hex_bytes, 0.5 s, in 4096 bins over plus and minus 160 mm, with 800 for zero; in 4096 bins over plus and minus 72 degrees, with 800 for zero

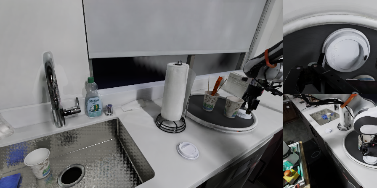R 655 409 722, -7 100 0, -31 -3 -95, 88. Camera 461, 2 42 91, 100 -5 0

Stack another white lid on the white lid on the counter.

81380388F800800800001
